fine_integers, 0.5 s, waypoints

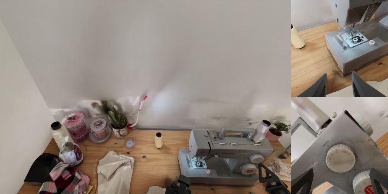R 464 -475 233, 100 -3 1, -1 -71 -70, 80. L 423 -103 187, 81 -41 -42, -45 -89 0, 35. Base. Camera 153 62 877, 79 0 -61, 1 -100 1
46386,-47471,23264,-17468,7533,-17927,8016,42333,-10314,18687,23893,-5780,15260,3519,0,0,0

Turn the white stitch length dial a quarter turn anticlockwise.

48986,-47457,23064,-17453,7526,-17941,8012,42384,-10213,18616,23899,-5806,15348,3588,0,0,4
